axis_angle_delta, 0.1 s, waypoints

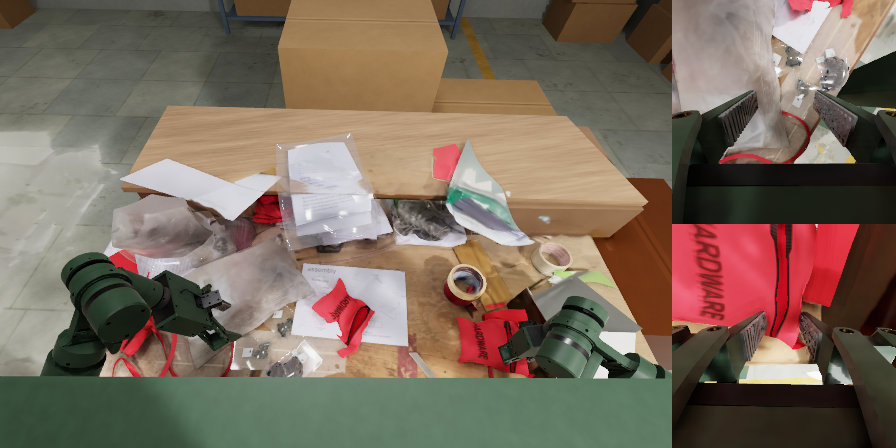R 307 -444 33, 4 -17 -98, 7 -98 17, 42. L 353 231 143, 14 -26 -96, -88 -47 0, 68. Base. Head 0 54. Camera 115 0 849, 58 0 -81, 0 -100 1

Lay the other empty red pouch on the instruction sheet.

right position: -0.7 1.6 -0.7; rotation: 0.99 -0.07 -0.10 10.4; gripper: 4.3
left position: 0.0 0.0 0.0; rotation: -0.84 0.08 -0.54 0.6; gripper: 7.0
head: 0.0 -0.3
